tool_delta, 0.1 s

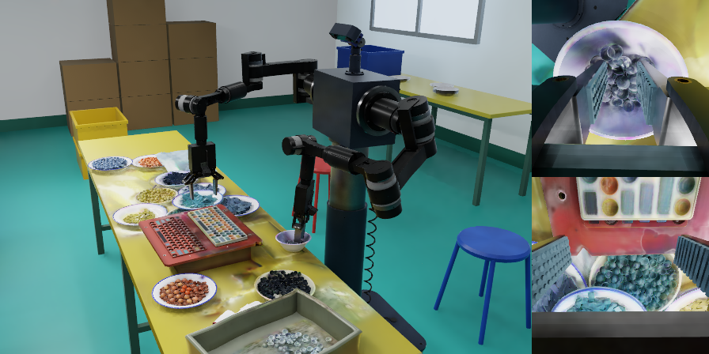R -234 755 1854, 0 100 1, -89 0 -45, 83. L 118 845 1698, -8 100 3, -36 -1 -93, 26. Camera 899, 0 34 94, 100 0 0

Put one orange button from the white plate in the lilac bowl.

R500500500500500500502 L500500495500500500501
